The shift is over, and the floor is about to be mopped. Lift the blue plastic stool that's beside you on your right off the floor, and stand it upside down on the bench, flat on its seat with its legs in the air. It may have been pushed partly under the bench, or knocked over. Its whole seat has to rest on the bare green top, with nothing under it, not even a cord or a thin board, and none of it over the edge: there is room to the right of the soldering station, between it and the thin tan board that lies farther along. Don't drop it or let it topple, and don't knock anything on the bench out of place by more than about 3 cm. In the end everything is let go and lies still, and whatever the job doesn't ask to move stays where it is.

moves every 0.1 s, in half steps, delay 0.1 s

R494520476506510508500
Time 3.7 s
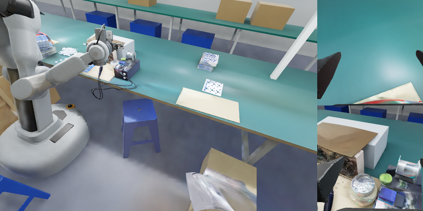C544 R438593480501526596600499500099e362614381 L250596621557556560573499432098e172561493

R490538452511518515500
R485564421520530524500e355488495
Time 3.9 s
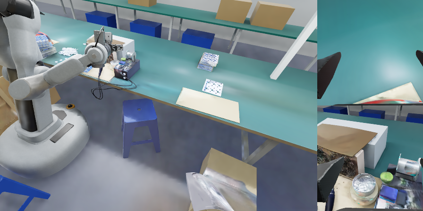C544 R438596477504524597600502496099e357615382 L250596621557556560573499432098e172561493

R480574406524536529500e338472496
R481582408519534529500
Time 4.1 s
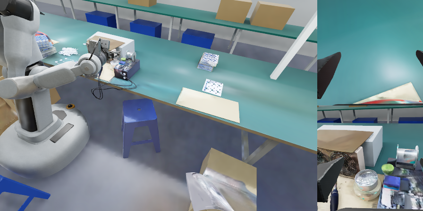C544 R436601470512516598598511486099e343613381 L250596621557556560573499432098e172561493

R484564426516526521500
R478584416517526528500
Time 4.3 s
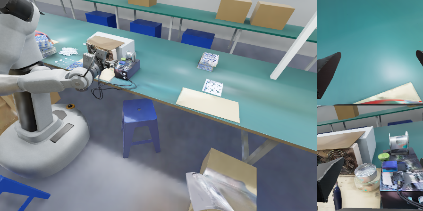C544 R435607461523509597595520476099e330604375 L250596621557556560573499432098e172561493

R473604400524532535500e469344402
R473632396527530545500e485408447
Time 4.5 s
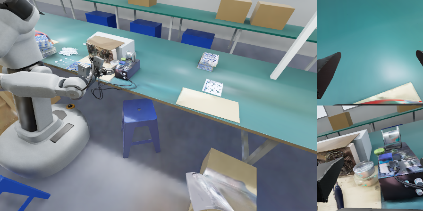C544 R434613453532502595590530469099e325590364 L250596621557556560573499432098e172561493

R476638403530526548500
R487642416532520552500
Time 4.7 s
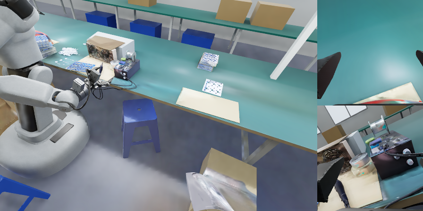C544 R431625443541498591581548465099e324582360 L250596621557556560573499432098e172561493

R494646424533518555500e538532503
R502650442531510559500e572534494
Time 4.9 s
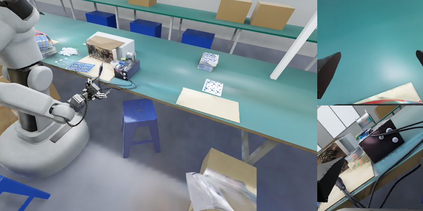C544 R431637434548495587568566467099e325585361 L250596621557556560573499432098e172561493

R503660457526500563500
R511658471522498565500
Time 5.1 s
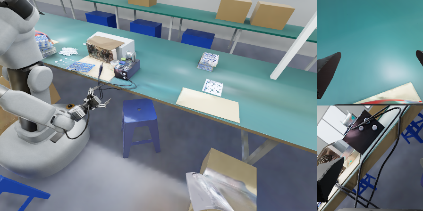C544 R431652429551496586551582474099e333589360 L250596621557556560573499432098e172561493

R516660477520500564500
R521658488517510558500
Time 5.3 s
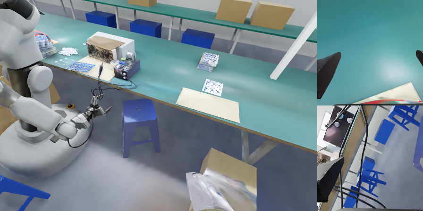C544 R432667427551500586531593482099e341595363 L250596621557556560573499432098e172561493

R523658496514520555500e556570556
R523646516513534540500e524578577
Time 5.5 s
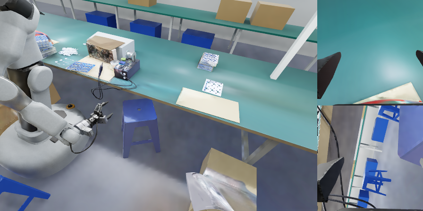C544 R435682426555505584511599487099e347602368 L250596621557556560573499432098e172561493

R525634531513544525500
R517604538515542513500
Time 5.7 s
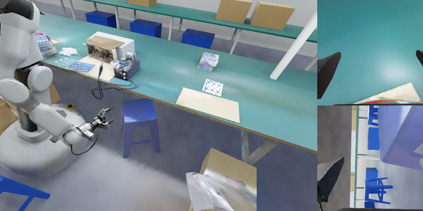C544 R438696427564509576497600491099e349610375 L250596621557556560573499432098e172561493

R514578531510534509500
R511540510506518504500
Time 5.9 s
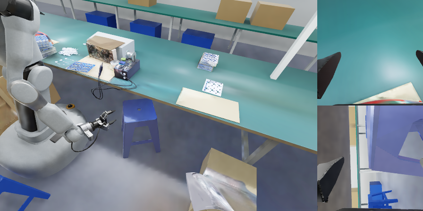C544 R440705431574508567492600497099e348617385 L250596621557556560573499432098e172561493

R502516504501506502500
R500504496
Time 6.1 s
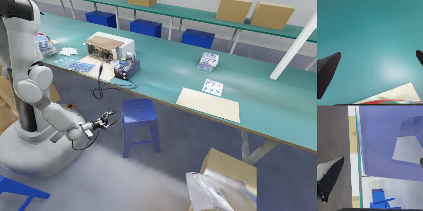C544 R441709432577508563491600499099e349620390 L250596621557556560573499432098e172561493

hold
hold
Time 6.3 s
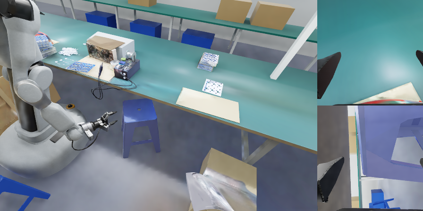C544 R441709432577508563491600498099e349620390 L250596621557556560573499432098e172561493

hold
R520496515
R540494530
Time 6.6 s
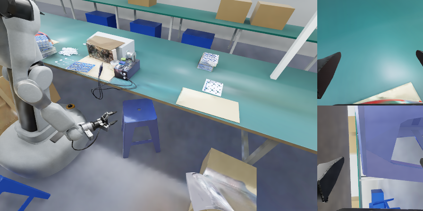C544 R441709432577509563491600498099e349620390 L250596621557556560573499432098e172561493

R553490544
R557492549503498497500
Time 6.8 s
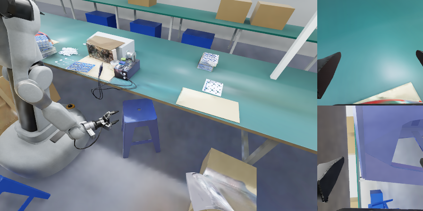C544 R445709435577509563490599497099e350620390 L250596621557556560573499432098e172561493

R554498546e544512524
R550504543
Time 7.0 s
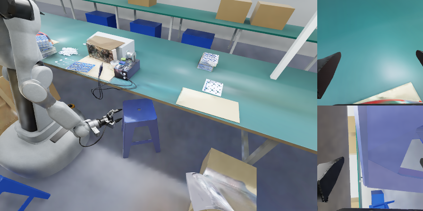C544 R451708440577508563492600498099e353622393 L250596621557556560573499432098e172561493

R542508540
R541504538
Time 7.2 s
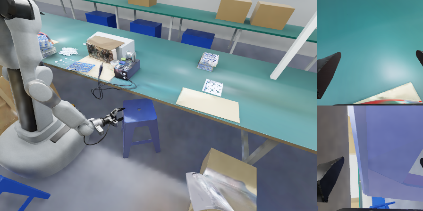C544 R455709443577507564492600498099e357623395 L250596621557556560573499432098e172561493

R528502523
R511500510
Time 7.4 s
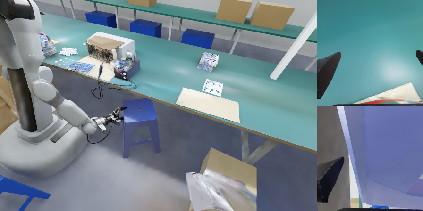C544 R459709447577507564492600499099e360624397 L250596621557556560573499432098e172561493

R501502502501500502460
R501502502501500502460
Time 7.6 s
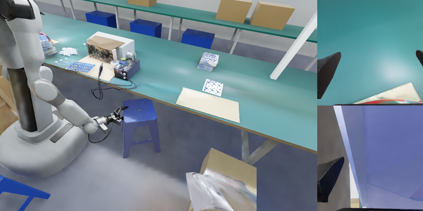C544 R460709447577507564492600499095e361624398 L250596621557556560573499432098e172561493

R501500502500500500460
R501500502500500500460
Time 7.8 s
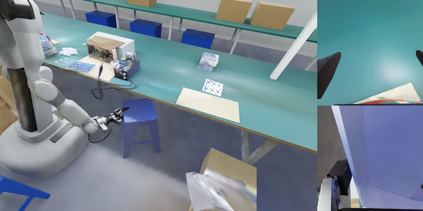C544 R460709447577508564491600499069e361624398 L250596621557556560573499432098e172561493

R501500502500500500460
R501500502500500500460
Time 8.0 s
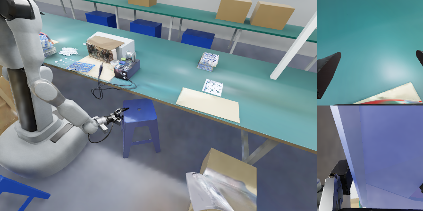C544 R460709447577508564491600499067e361624398 L250596621557556560573499432098e172561493

R501500502500500500460
R500500500
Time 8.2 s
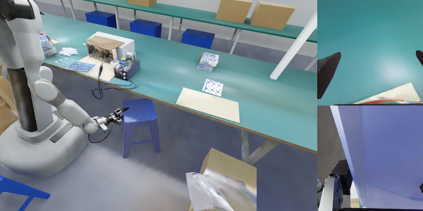C544 R460709447577508564491600499067e360624397 L250596621557556560573499432098e172561493

R500500500
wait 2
R494490501
R488478499499500503490
R475464494500500504490
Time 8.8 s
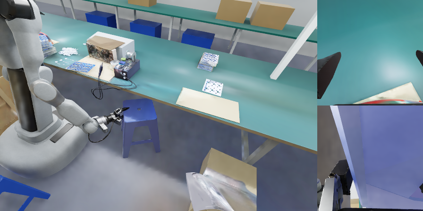C544 R459708447577509563490600498067e358623396 L250596621557556560573499432098e172561493

R469454490500500504490
R465452491499500507490
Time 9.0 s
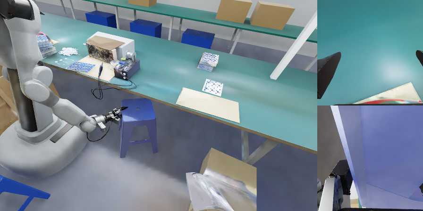C544 R456706447577511563487599497066e353621391 L250596621557556560573499432098e172561493

R469450494498500510490e456450426
R472450495498500514490e470438417
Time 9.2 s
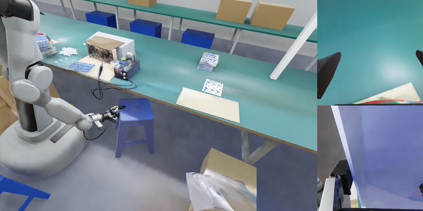C544 R453703445577515562483599497065e346617385 L250596621557556560573499432098e172561493

R467452499496496520490
R482456508495494524490
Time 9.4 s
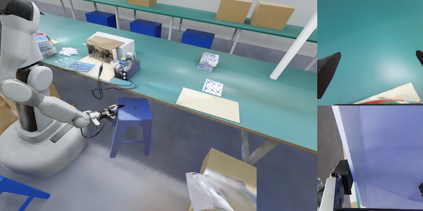C544 R450699444576521561477597495065e343611377 L250596621557556560573499432098e172561493

R500458509495498524490
R539466513495498524490e544454447
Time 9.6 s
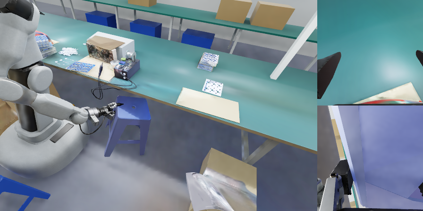C544 R449696444573529562468594493065e341606372 L250596621557556560573499432098e172561493

R565472519495498522490e578464454
R586482525493496523490
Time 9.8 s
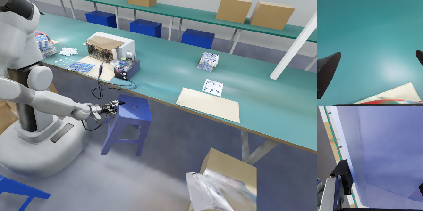C544 R454693445570537561459591492065e345602367 L250596621557556560573499432098e172561493

R590486530495496522490
R601494529495498522490
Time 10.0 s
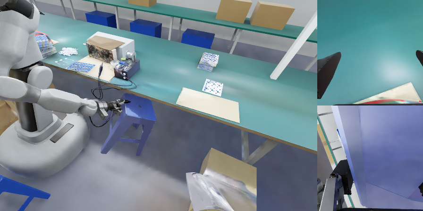C544 R463692447567544560452587490065e354600365 L250596621557556560573499432098e172561493

R603500530494498525490
R600504523494498525490
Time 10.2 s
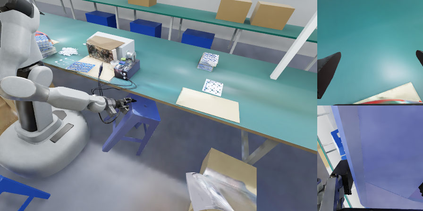C544 R473691450562551559444582488065e363601367 L250596621557556560573499432098e172561493

R597508516494498525490
R565490454493500523490
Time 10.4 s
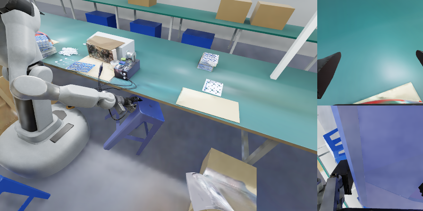C544 R483692453557558559437576486064e373601369 L250596621557556560573499432098e172561493

R536468399494502520490e498484486
R525458360495522513460e444498481
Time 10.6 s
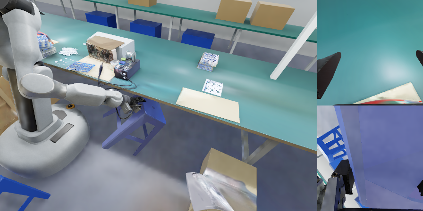C544 R487692448550565558430569483063e377600369 L250596621557556560573499432098e172561493

R536444359501540506460
R533438367503550501460
